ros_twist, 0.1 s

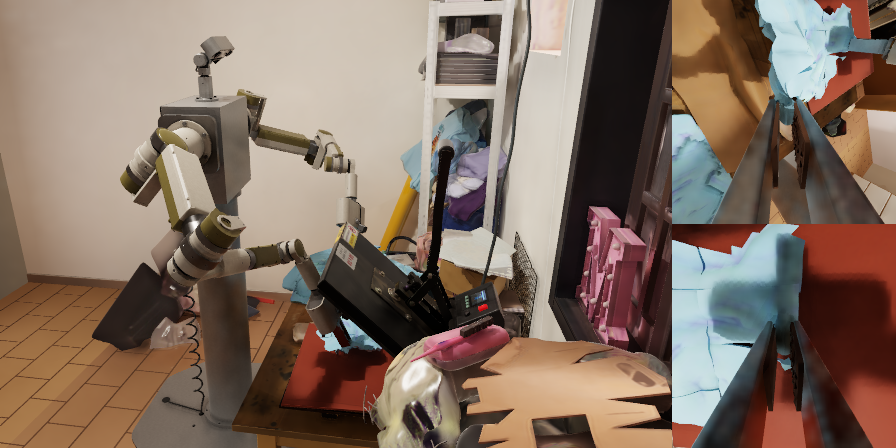R 430 -288 129, 40 9 -91, -9 -99 -13, 9. L 418 37 241, 4 -57 -82, -37 -77 51, 8. Camera 532 -1494 905, -10 93 -34, 99 10 0

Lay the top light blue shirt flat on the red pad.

right_twist: {linear: {x: 0.006, y: -0.021, z: 0.002}, angular: {x: 0.06, y: -0.08, z: 0.01}}
right_gripper: {position: 0.000}
left_twist: {linear: {x: 0.008, y: -0.017, z: -0.019}, angular: {x: 0.00, y: -0.01, z: -0.09}}
left_gripper: {position: 0.000}
